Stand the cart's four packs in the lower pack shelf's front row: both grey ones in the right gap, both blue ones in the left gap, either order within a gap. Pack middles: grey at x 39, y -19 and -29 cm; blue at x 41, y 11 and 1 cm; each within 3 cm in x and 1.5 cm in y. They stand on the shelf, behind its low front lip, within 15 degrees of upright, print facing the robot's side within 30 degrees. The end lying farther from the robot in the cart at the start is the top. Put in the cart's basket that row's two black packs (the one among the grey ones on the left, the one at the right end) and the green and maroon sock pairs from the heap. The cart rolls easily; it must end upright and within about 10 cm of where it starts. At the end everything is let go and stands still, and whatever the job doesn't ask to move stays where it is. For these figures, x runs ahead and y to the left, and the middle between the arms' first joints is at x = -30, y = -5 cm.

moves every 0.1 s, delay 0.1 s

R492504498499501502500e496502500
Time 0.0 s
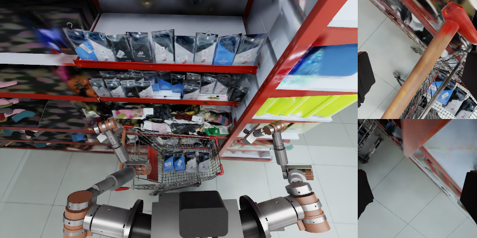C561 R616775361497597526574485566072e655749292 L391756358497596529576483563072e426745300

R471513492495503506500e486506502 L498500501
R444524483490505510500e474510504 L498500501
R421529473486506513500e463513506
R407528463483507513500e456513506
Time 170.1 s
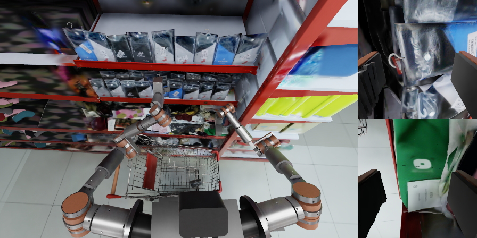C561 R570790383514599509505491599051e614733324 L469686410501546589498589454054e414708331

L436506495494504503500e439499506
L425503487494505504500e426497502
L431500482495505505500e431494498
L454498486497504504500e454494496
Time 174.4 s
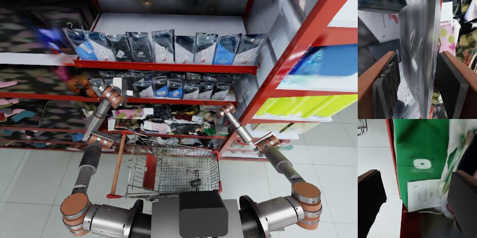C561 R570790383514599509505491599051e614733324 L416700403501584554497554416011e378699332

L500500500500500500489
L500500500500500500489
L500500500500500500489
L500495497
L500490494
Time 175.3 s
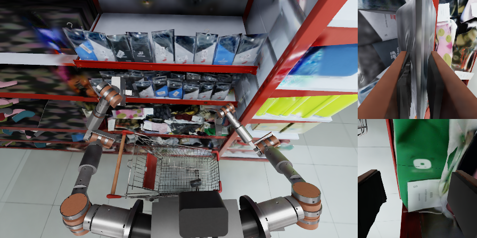C561 R570790383514599509505491599051e614733324 L416695400501584554497554416011e380696333

L500488494
L500488494
L500488493
L499488493
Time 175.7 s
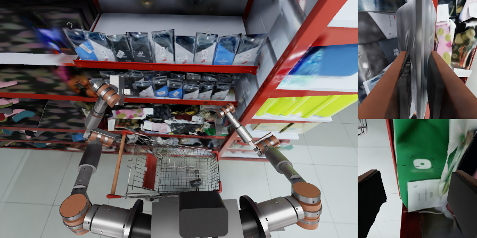C561 R570790383514599509505491599051e614733324 L416690397501584554497554416011e381693334

L499490492
L500491491
L500494492499500500490
L500496493e493492500
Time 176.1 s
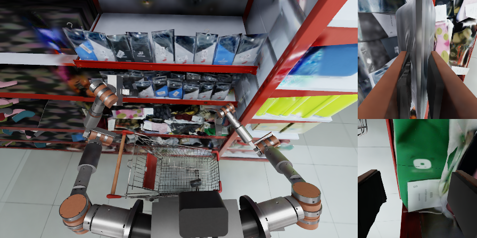C561 R570790383514599509505491599051e614733324 L416686393501585553497553416011e381691334

L500497494e490493499
L498498495
L499498495
L500498495499500500490
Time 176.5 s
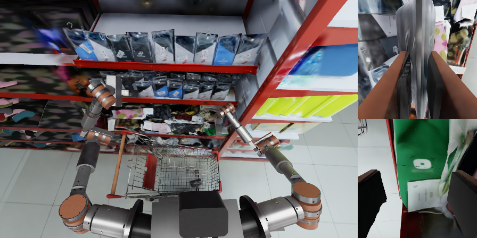C561 R570790383514599509505491599051e614733324 L416685391502585553497553415011e379689334

L500498495
L500498496e491493499
L500499497e489492499
L498499497
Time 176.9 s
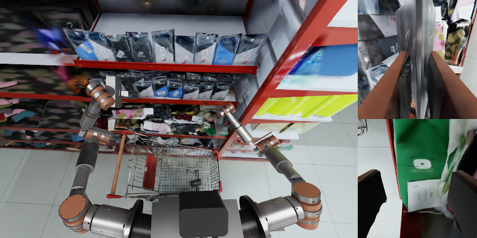C561 R570790383514599509505491599051e614733324 L416685389501585552497552415011e378688334

L499499498
L500499498
L500499497
L500499498499500500490e493493499
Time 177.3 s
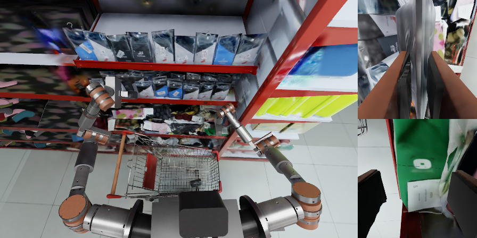C561 R570790383514599509505491599051e614733324 L416684388501585552497552415011e376686334

L500499498e491492499
L498499498
L499499498
L500499498
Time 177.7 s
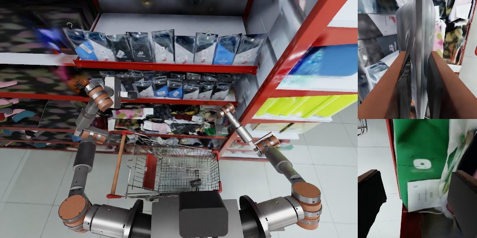C561 R570790383514599509505491599051e614733324 L416684387502586552497552414011e374685333

L500499498
L500499498
L500499497e493494499
L500499497e492493498
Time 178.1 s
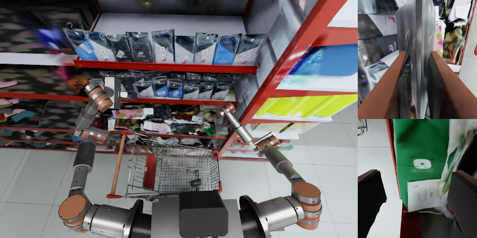C561 R570790383514599509505491599051e614733324 L416683386502586552497552414011e374685333

hold
hold
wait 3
L507513498497502501490e505505501
L527547490490506504490e517522502
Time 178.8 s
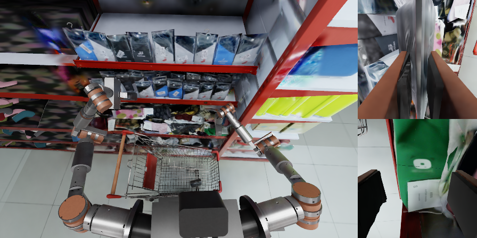C561 R570790383514599509505491599051e614733324 L416685385502586551496551414011e375687333

L551589475481512508490e533545502
L568621453474517510490e545564496
L574634427471520511490e552576486
L543579450483512506490e531546488
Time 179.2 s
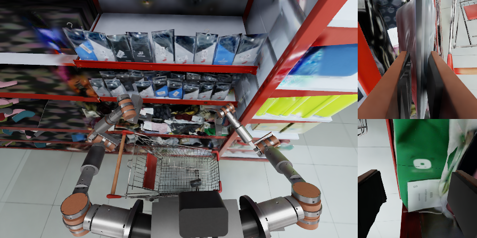C561 R570790383514599509505491599051e614733324 L439723372499597524475523406011e387703332

L541573438483513505490e531547481
L552591407476518506490e543562469
L553589390474520505490e546564460
L538560408481515503490e535548463
